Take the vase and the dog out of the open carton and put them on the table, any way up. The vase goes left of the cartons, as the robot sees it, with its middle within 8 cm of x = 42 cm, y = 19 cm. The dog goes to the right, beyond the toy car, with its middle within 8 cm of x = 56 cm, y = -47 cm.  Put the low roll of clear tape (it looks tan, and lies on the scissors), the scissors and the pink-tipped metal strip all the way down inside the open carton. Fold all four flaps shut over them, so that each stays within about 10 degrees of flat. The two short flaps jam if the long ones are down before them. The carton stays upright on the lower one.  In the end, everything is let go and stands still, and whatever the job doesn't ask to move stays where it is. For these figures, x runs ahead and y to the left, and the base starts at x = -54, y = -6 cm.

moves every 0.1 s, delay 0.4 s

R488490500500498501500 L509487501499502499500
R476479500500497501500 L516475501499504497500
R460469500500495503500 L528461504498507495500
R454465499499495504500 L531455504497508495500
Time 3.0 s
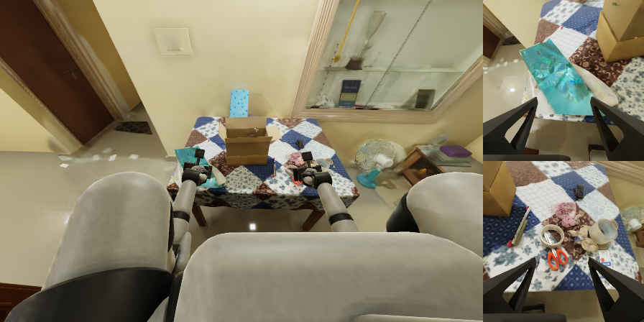C546 R584659385513566574598481500089e573605268 L442655385486565574597523498089e453604268

R451464498498495504500 L535449506497508494460
R449463499499495504500e480503505 L534448507497508494460
R448461501500495504487e476502508 L535451507496508494472
R448460501500495505487 L536451508496508493493
R448462500499495505492 L531459507497506494500
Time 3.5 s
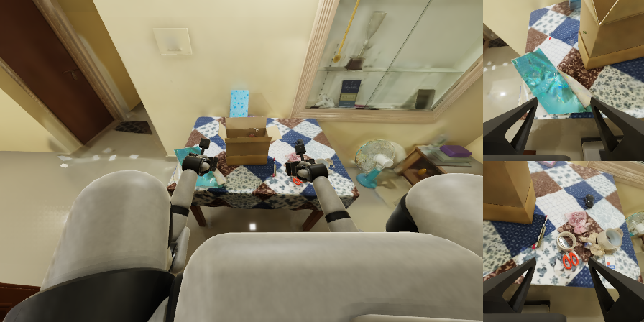C546 R569646384506567574599484506089e571605267 L454638386498569573598515488081e452602270

R451459501500496504500 L524467506498504496500
R448459501500496505500 L513484503498502497500
R448461501499496505500e464493516 L505497500
R458468501499497505500e466493513 L500503498
R466472501500498505500 L499504498
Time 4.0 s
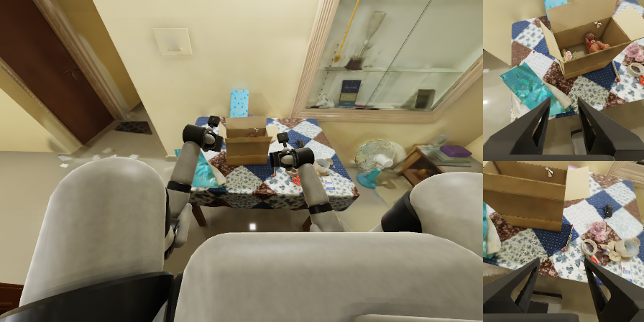C546 R543629383495570571598492516075e561605272 L470615390514572568597504475045e452596280

R483485501 L499504498
R496494500 L499503499
R502498500 L500503499
R502499500
R503499500
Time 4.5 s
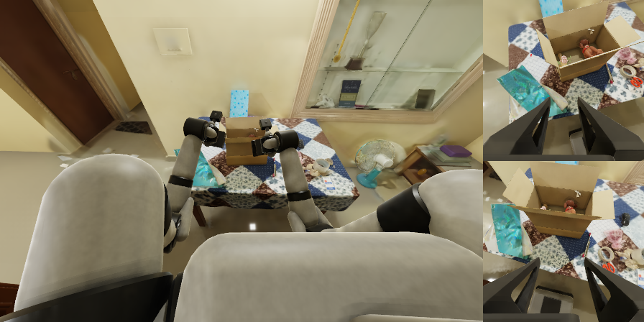C546 R521614383485570570598500521075e548602278 L473612391517572567596502474045e453594283

R503499500
hold
B504497502
B509494504
B513492506
B515490507
B516489507
B516489508
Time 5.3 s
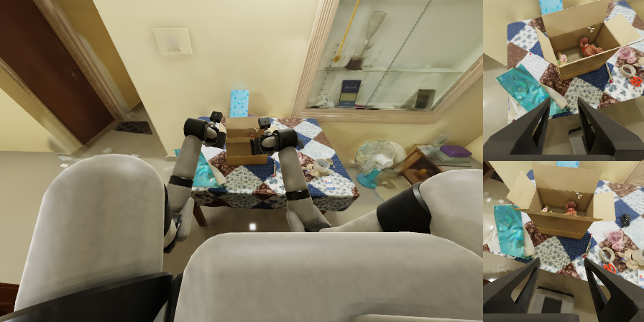C546 R521614383485570570598500521075e547602279 L473612391517573567596502474045e453594283

B516489508
B516489508
B516489507
B516489507
B516489507
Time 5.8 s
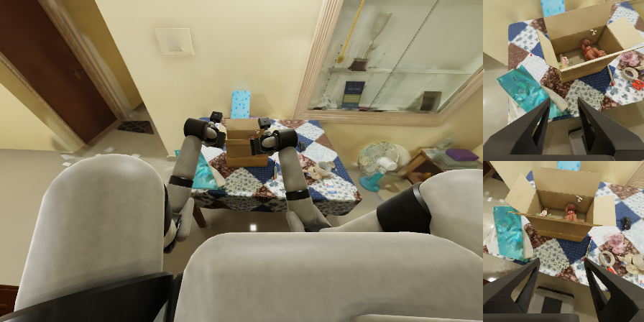C546 R517611383485570570598500522075e544599279 L469610391517573567597502474045e449592283

B516489508
B516489508
B515489508
B515489507
B515489507
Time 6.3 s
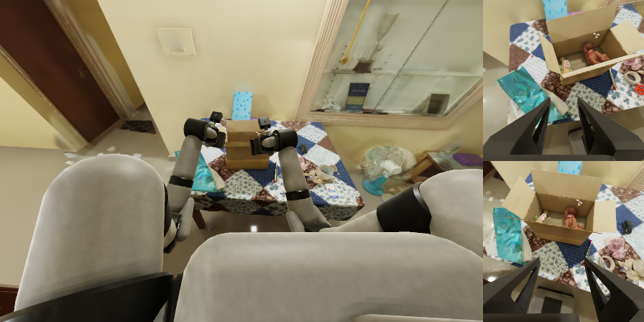C546 R522612383485570570598500521075e548601278 L475611390517573567596502473045e454593282

B516489507
B516489508
B516489508
B516489508
B516489508
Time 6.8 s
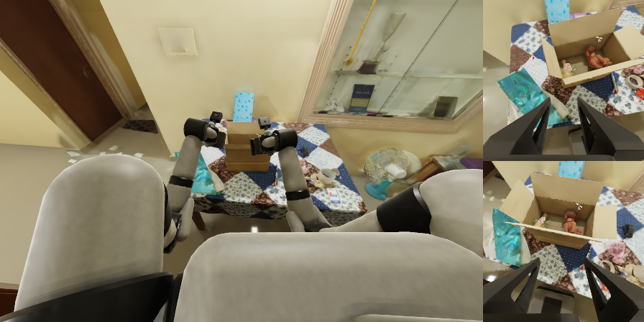C545 R520616385485570570598500521075e546604280 L472614392517573567596502473045e451596285

B516489507
B516489507
B516489507
B516489507
B516489508
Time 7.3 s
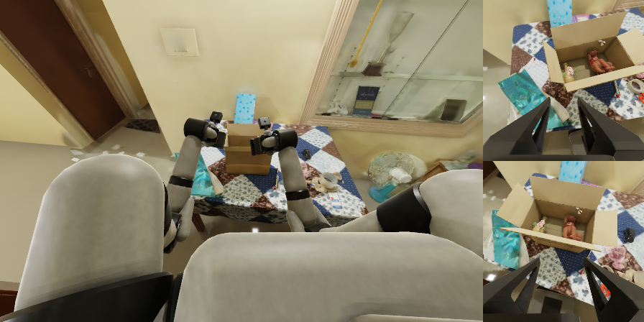C546 R521611384485570570598500522075e548600279 L473610391517573567597502474045e453592283

B516489508
B516489508
B515489508
B515489507
B515489507
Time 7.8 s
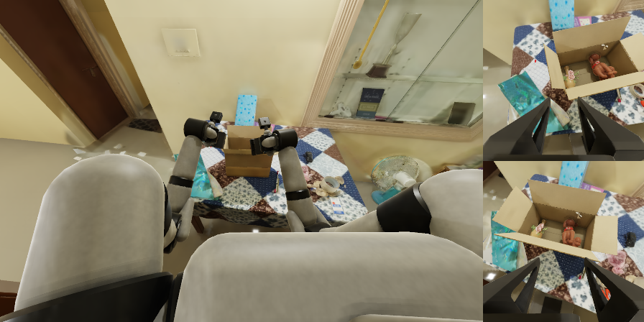C546 R522613384485570570598500522075e548602279 L474612391517573567597502474045e454594283

B516489507
B516489508
B516489508
B516489508
B516489508
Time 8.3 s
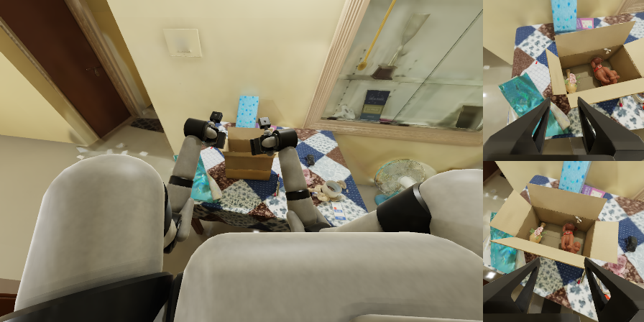C547 R523615380485570570598500521075e549604275 L476614387517573567596502473045e455596280

B516489507
B516489507
B516489507
B516489508
B515489508
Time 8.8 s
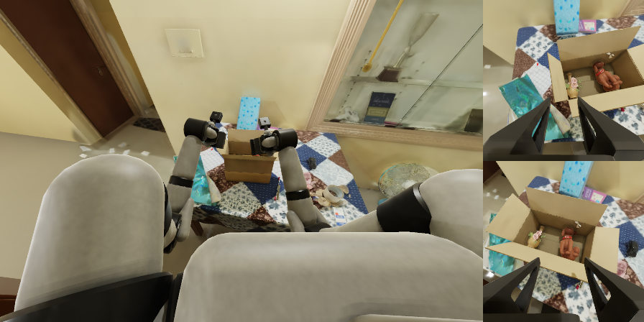C545 R522613386484570569597500522075e549601281 L474612392516573567597502475045e455594285

B515489508
B515489508
B516489507
B516489507
B516489507
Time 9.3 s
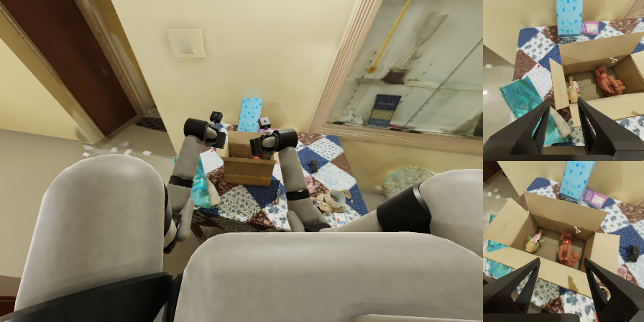C546 R524615383485570570598500521075e550603279 L477613391517573567596502474045e456595283

B516489508
B516489508
B516489508
B516489508
B516489507
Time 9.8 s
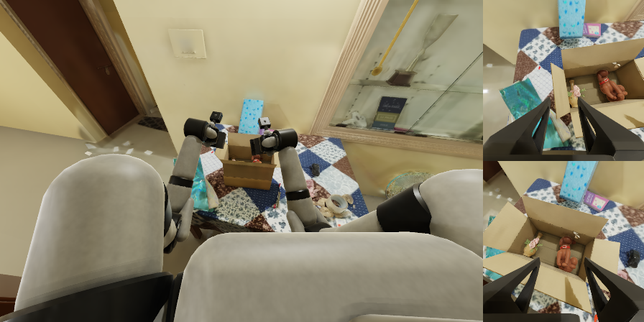C546 R523611383485570570598500521075e549600278 L475610391517573567596502473045e454592283

B515489507
B515489507
B515489508
B516489508
B516489508
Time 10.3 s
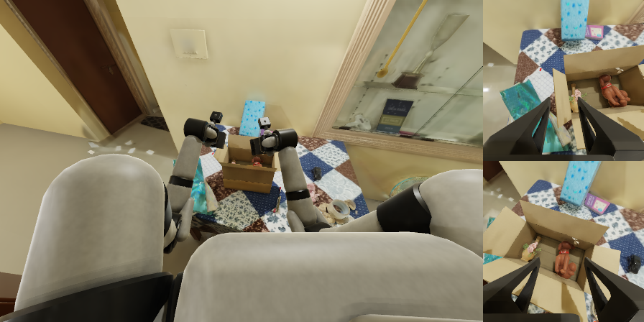C545 R521612384484570569597500522075e548600280 L473611391516573567597502475045e454593283

B516489508
B516489507
B515489507
B511491505
B507494503
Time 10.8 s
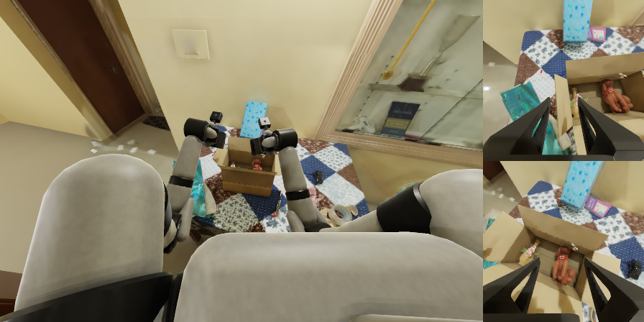C545 R521617385485570570598500520075e546605280 L473616393517573566596502473045e452598286

B504497501
hold
hold
hold
hold
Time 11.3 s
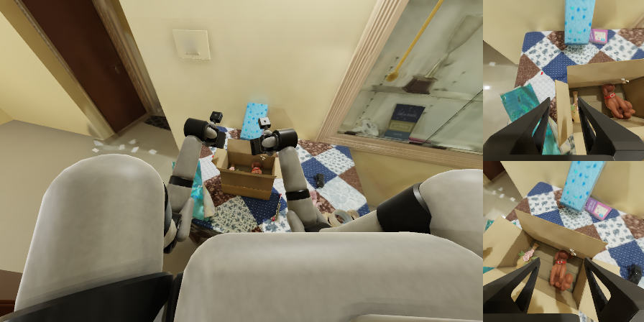C546 R520616382485570570598500521075e546604277 L473615390517573567596502473045e452597282

R497516500493502498500
R494532499486503497500
R492548497480504498500
R494555496477505498500
R494557494478503499500
R494554494482501500500e483482518
R496542497489500501500e489487513
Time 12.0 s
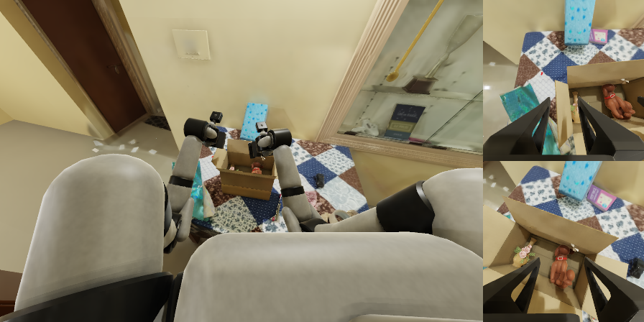C546 R519625381489579560598499518075e542602280 L473615390517573567596502473045e452597282

R493532498493499503500
R493521500497499503500
R495512503
R494506501500500502492
R496502500499500502492
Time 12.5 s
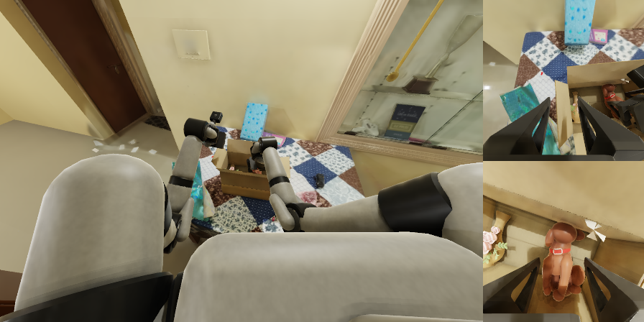C546 R519654378495595532599501513075e535595288 L473615390517573567596502473045e452597282

R496499501500500502485
R496499501500500502485
R497500500500500502485
R498501500500500501485
R498501500500500501485
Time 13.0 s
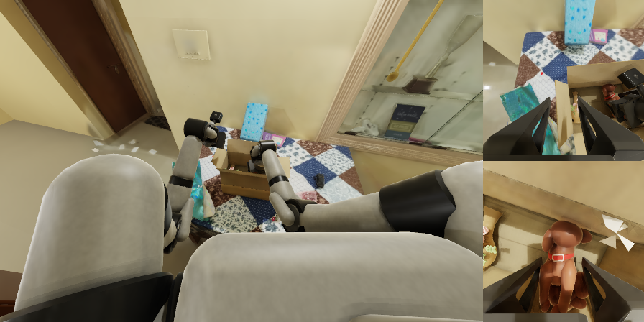C546 R519658378494595530599502514064e535594289 L473615390517573567596502473045e452597282

R498500500500500501492
R498500500500500501492
R498500500500500501492
hold
hold
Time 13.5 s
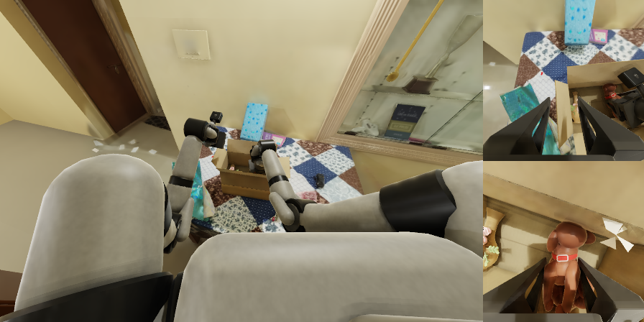C546 R518658378493595530599503514053e535594289 L473615390517573567596502473045e452597282

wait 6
R500489500
R500478499502500500490
R500461500506500500490
R502449501510500500490
R505444501516501500490
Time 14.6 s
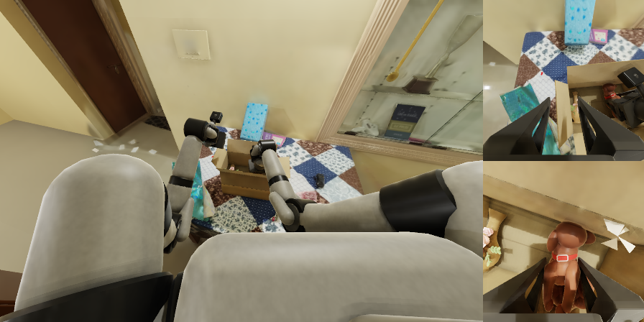C546 R518658378492595530599504513053e535594289 L473615390517573567596502473045e452597282

R507445500520502500490
R511454498520501500490
R516460500521500500490
R536472501518500498490 Le494496501
R550482498514500498490 Le493496501
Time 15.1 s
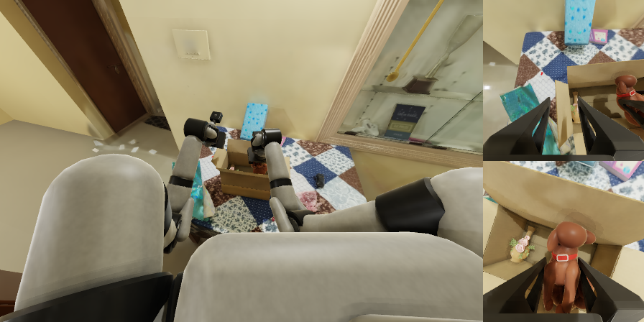C546 R516633380488587548599506514053e535599283 L473615390517573567596502473045e452597282

R565491498510502496490e538513482 L506508493499500509500
R569496497508503495490 L521515487499501514500
R570500496505504495490 L535530479493501515500
R570501495504505495490 L534542476488498516500
R567505494503507495490 L527540481487497511500
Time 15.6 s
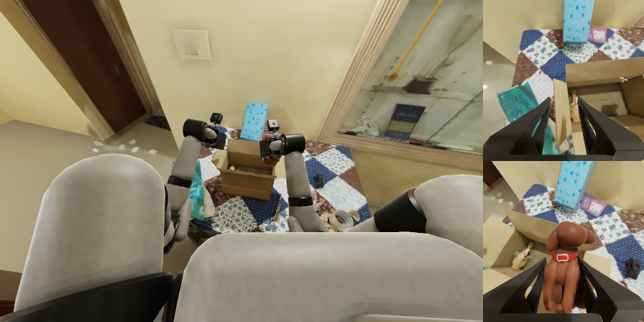C546 R530617380487568572599503515053e546607272 L473616389516574566596503473045e452597282

R565508493502508496490 L520533487488496504500e533504505
R564514491500511496490 L507516494493497502500e522503502
R563517490499513496490 L507505497497500498500
R560521489498515497490e504501496 L504500499
R561523488497517498490e500500500 L503502498
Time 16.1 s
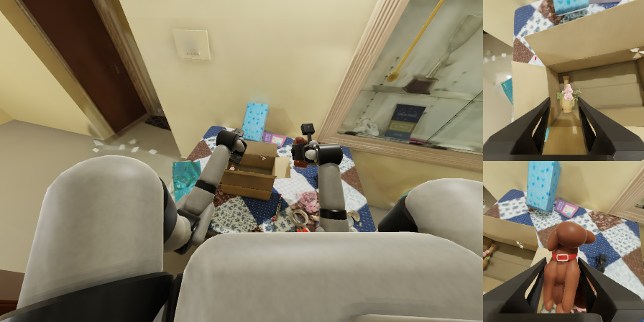C546 R566619377498563577600497505053e560611265 L487633380496584554593522472045e462599283

R548521490496515498490 L503501498
R538516492497514498490 L502501499
R519503499500507498490
R509493502502503498490
R505491503502501498490
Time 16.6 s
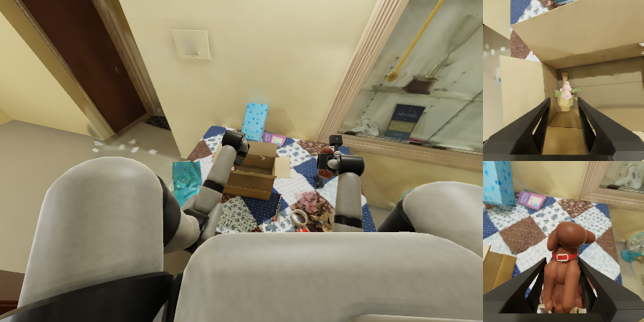C546 R597631371519567572598494480053e562611261 L487635379494586550594522473045e467599284

R505491502501501497490
R505491502501501497490
R505491502
R504494501
R502497500
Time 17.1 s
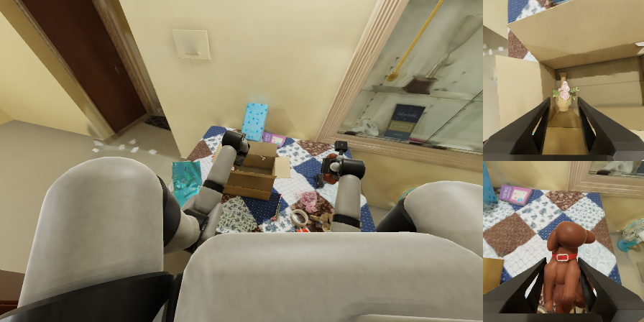C546 R603636370524569569596494472053e560611263 L488635379495587550594521473045e467599284

R501498500
hold
hold
hold
L499508500496497503500
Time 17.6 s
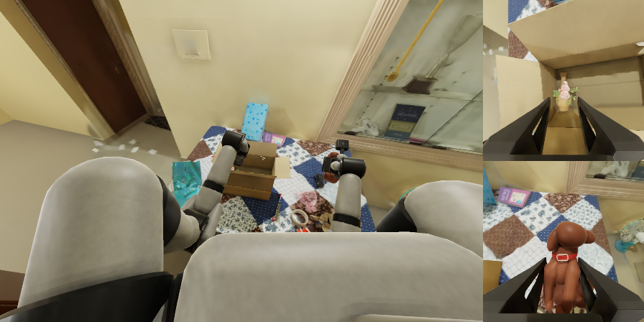C546 R604634370526568569596493471053e560611263 L488635379495587550594521473045e467599284

L497516500492494505500
L499524501489492505500
L499525504489491505500
L500527504491493504500
L502526505494494502500
L501522504497495501500e525489509
L502517504499497500500e522492505
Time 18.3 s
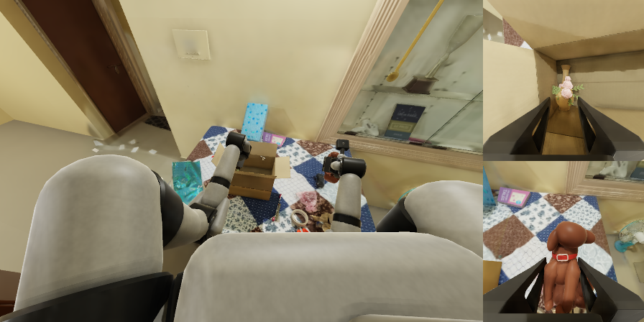C546 R604634370526568569595492471053e560611263 L485645378484592537595525479045e473597288

L510513503
L507513501
L503506501500500499494
L503500501500500499494
L505497502501500499488
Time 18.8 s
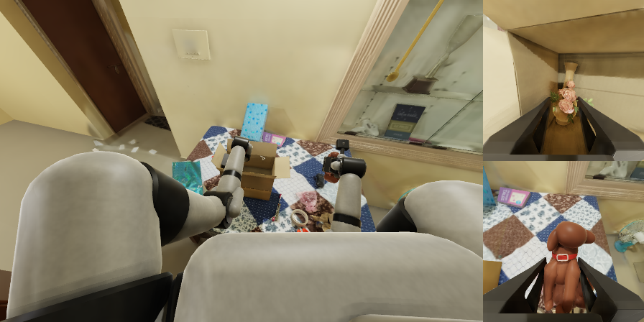C546 R604634370526568569595492471053e560611263 L483656380476593528595528486045e483591293

L504498502500500499488e509499499
L504499502500501499488e509499499
L507500500500501498488
L504500500500500499494
L500500500500500500494
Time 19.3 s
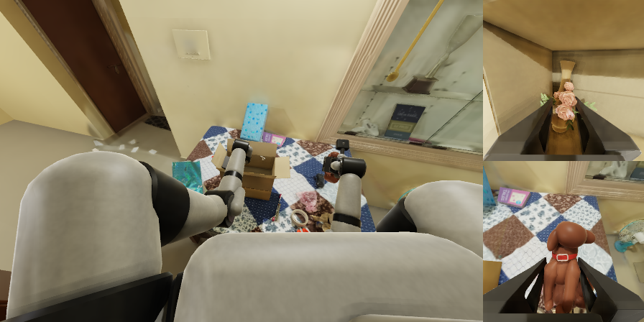C546 R604633370526568569595492471053e560611263 L483659380477593527595528487032e485591294

L501499501500500500494
L499500500500500500504
hold
hold
hold
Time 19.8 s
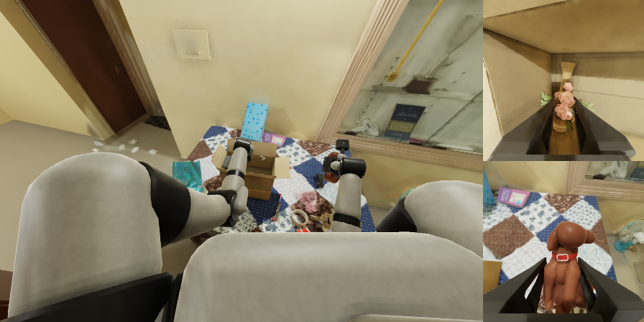C546 R604633370526568569595492471053e560611263 L484659381478594527595527487029e486590294

L501490500501501500500
L502481500502501500500
L504467499505502498500
L504457499508502496500
L502455499511502494500
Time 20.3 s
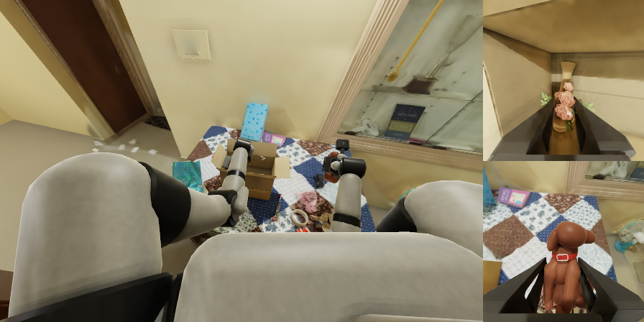C546 R604633370526568569595492471053e560611263 L484658381478594527596526486029e486591293

L501457499514503492500
L495455501518504489500
L491454504520505488500
L482448508523507488500
L476444509524509488500
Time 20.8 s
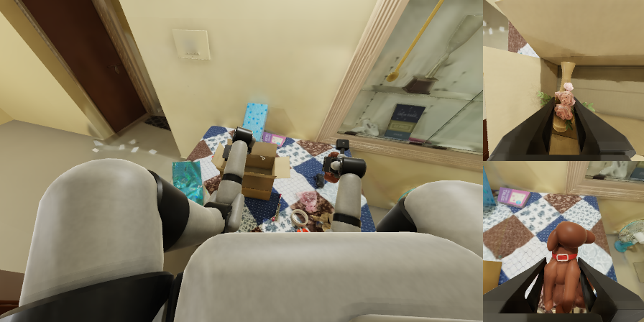C546 R604633370526568569595492471053e560611263 L487637382487589543597521487029e482597287

L474453506520507492500
L483465502516506495500
L495483500508504498500
L499496499
hold
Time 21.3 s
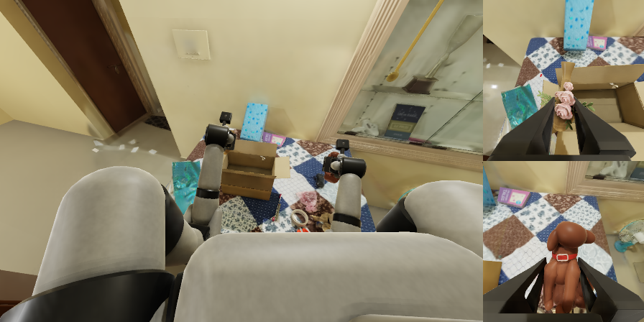C546 R604633370526568569595492471053e560611263 L480609386512565575598505480029e469605277

hold
B505498503
B510498505
B515498506
B518498507
B519498507
B519499507
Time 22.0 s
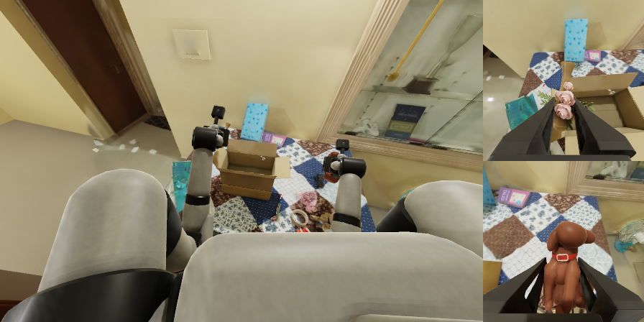C546 R604633371526568569595492471053e560611264 L478603386517557581597505477029e465606274

B519499507
B519499507
B519499507
B519499507
B519499506
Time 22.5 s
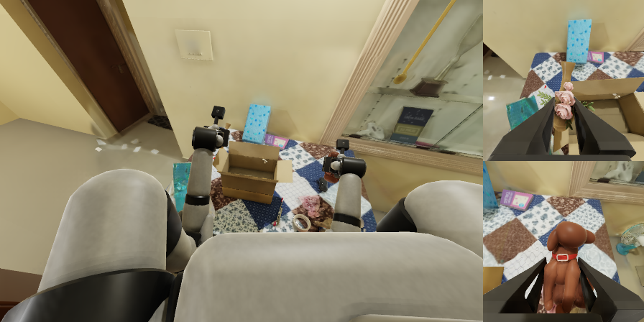C546 R608629369526568569595492471053e564607262 L481599385517557580597505476029e469602272

B519499507
B519499507
B519499507
B519499507
B519499507
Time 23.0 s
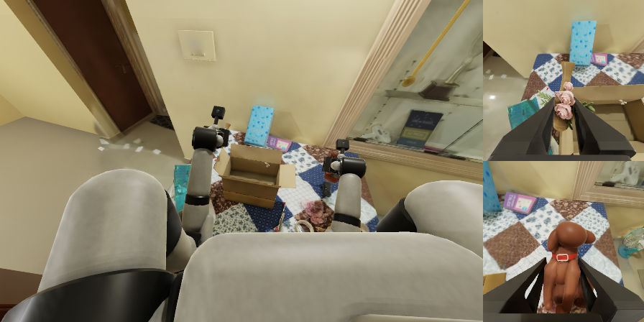C545 R606629374525568569596492473053e564607266 L480599388516557581597505478029e469602275

B519499507
B519499507
B519499507
B519499507
B519499507
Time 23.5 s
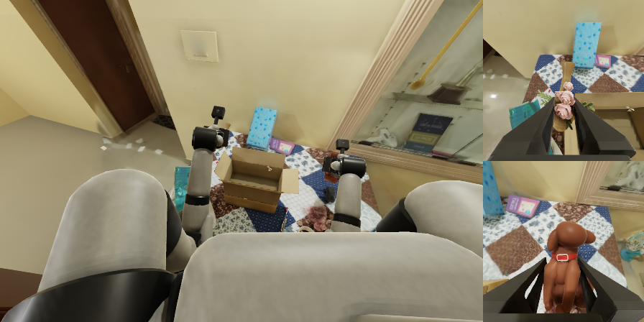C546 R607631369526568569596492472053e564608261 L481600383517557581597505477029e469603271

B519499507
B519499507
B519499507
B519499507
B519499507
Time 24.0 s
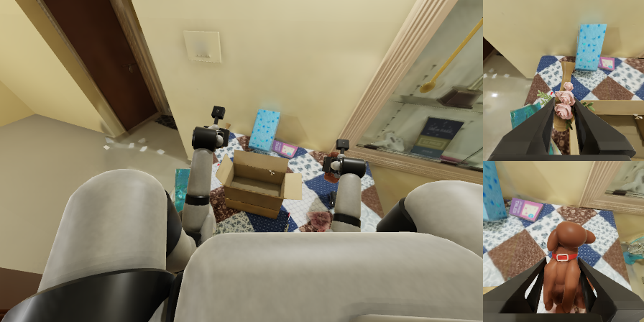C546 R609632372526568569596492472053e566610265 L483602386516557581597505477029e471605274

B519499507
B519499507
B519499507
B519499507
B519499507
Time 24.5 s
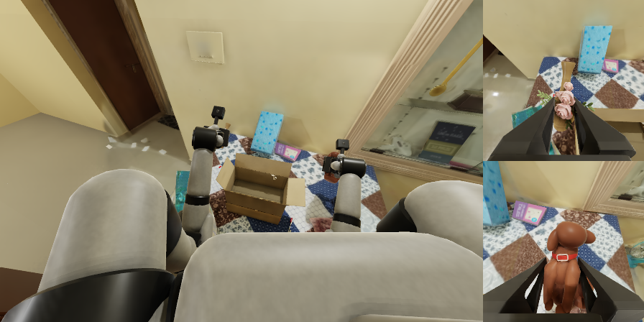C546 R605629371526568569595492471053e562607263 L479598386517557580597505476029e466601274

B519499507
B519499507
B519499507
B520499507
B520499507
